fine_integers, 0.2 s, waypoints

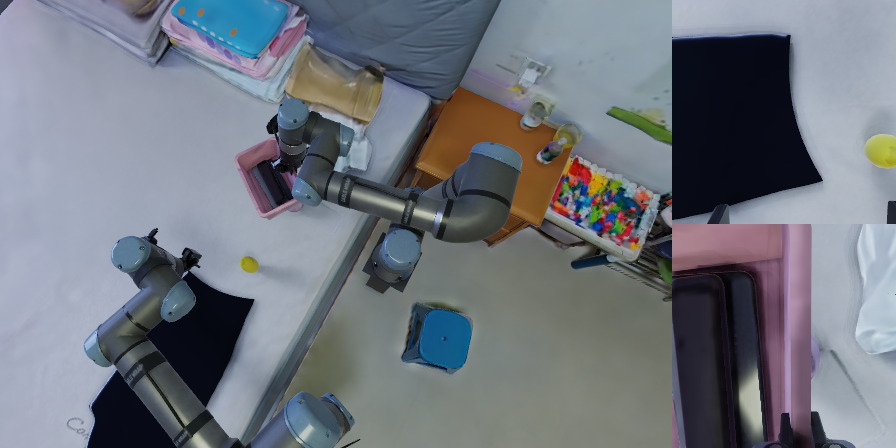R 410 -386 266, 6 10 -99, -57 -81 -11, 12. L 487 51 313, -4 1 -100, -12 -99 0, 87. Camera 46 -6 1445, 13 -24 -96, -88 -48 0
41015,-38616,26637,-28904,9114,-466,1198,48655,5067,31324,-31313,1809,625,8733

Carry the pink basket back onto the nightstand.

38318,-41074,29842,-28467,10391,-635,0,48649,5068,31327,-31314,1809,618,8760
